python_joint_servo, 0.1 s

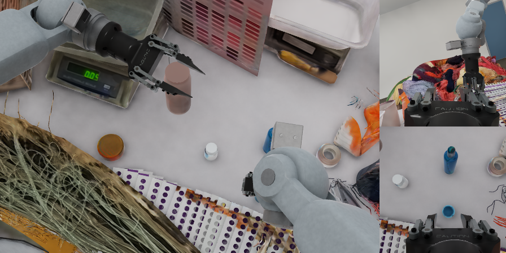R joints 14 34 -74 110 117 -35 44, 426 -183 71, 25 9 -96, 34 -94 0, 48. L joints 28 -58 7 -65 -37 -30 73, 487 16 218, 1 -100 -1, -94 0 -33, 47. Camera 110 -203 952, 37 22 -90, 51 -86 0
right.servo_j([0.236, 0.594, -1.297, 1.912, 2.037, -0.605, 0.766])
right.gripper.move(0.048)
left.servo_j([0.488, -1.018, 0.126, -1.131, -0.647, -0.526, 1.279])
left.gripper.move(0.047)

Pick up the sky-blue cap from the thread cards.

right.servo_j([0.282, 0.600, -1.353, 1.909, 2.050, -0.587, 0.742])
left.servo_j([0.483, -1.022, 0.125, -1.128, -0.651, -0.524, 1.280])
left.gripper.move(0.048)
